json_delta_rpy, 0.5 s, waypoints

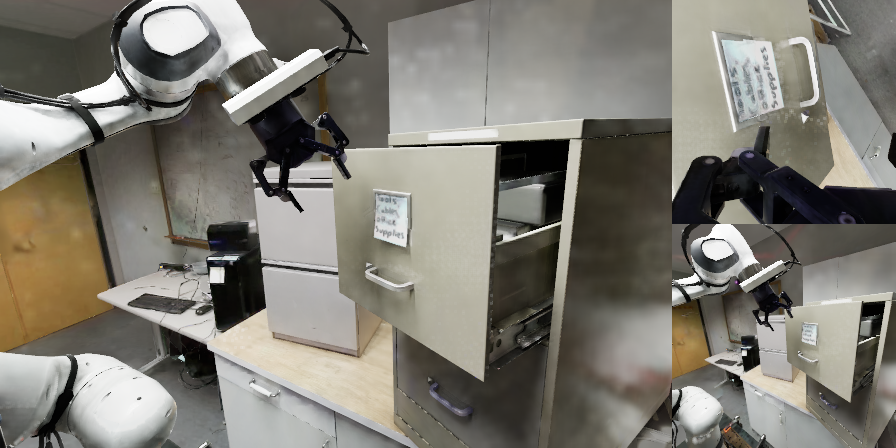R 258 -265 678, 33 -37 -87, -67 55 -49, 87. Camera -171 -572 756, 81 54 -23, 55 -83 -5

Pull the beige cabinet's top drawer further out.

{"arm": {"position": {"x": 19.4, "y": -82.5, "z": 80.3}, "rotation": {"roll": -3.3, "pitch": 6.6, "yaw": 10.8}}}
